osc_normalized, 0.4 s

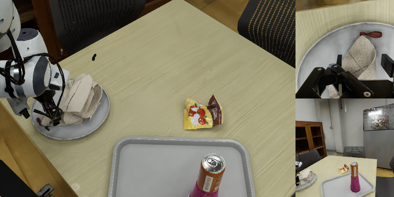R 402 304 30, 0 0 -100, 25 97 0, 67. Camera 53 -414 977, 49 42 -76, 65 -76 0

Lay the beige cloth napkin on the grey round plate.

[-0.007, -0.003, 0.229, -0.002, -0.001, 0.004, -0.99]
